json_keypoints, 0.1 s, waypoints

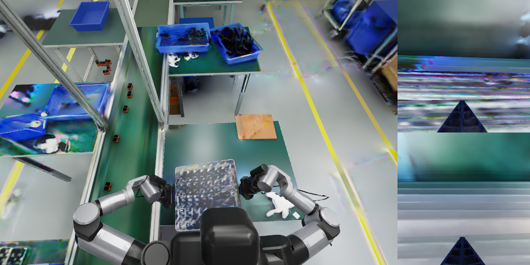R 299 -177 122, 0 30 -95, -100 -1 0, 0. L 282 183 120, 1 -31 -95, 100 4 -1, 0. Camera 68 48 1243, 50 -1 -87, -4 -100 -1
{"right": {"points": [299.9, -213.0, 236.4, 309.3, -176.9, 122.0, 289.3, -177.1, 122.0]}, "left": {"points": [281.6, 219.5, 234.1, 292.2, 183.2, 119.8, 272.2, 182.4, 120.0]}}

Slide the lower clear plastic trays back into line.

{"right": {"points": [295.5, -219.2, 240.5, 306.3, -180.6, 126.9, 286.3, -180.2, 126.9]}, "left": {"points": [295.6, 203.0, 238.2, 305.5, 163.6, 124.9, 285.5, 163.7, 124.9]}}
